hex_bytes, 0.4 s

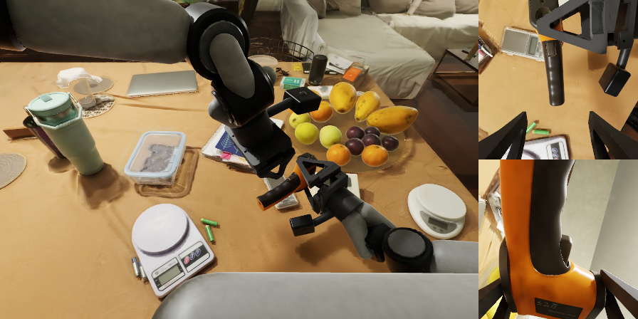R 144 397 351, -52 9 85, -30 -95 -9, 72. L 54 309 294, 34 93 17, 46 -1 -89, 54. Base. Camera 549, 0 71 70, 100 0 0

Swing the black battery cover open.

79279B75A78C70B8E0A5B8C98419948147EB7E4713800800800
